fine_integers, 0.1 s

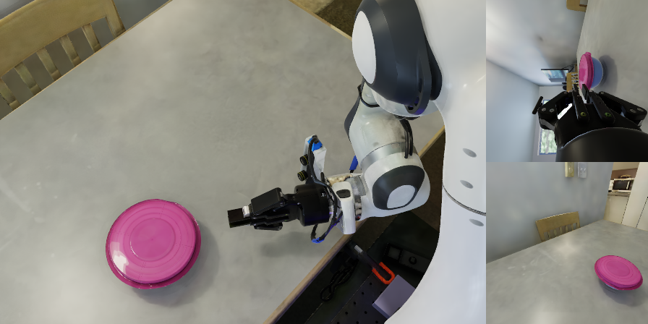R 380 19 116, 59 80 -3, -2 -2 -100, 17. Camera 120 270 950, 34 -36 -87, -73 -69 0
38015,1944,11564,-15422,5118,-4878,1661

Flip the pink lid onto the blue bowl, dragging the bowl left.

38157,2054,11656,-15400,5082,-4868,1577
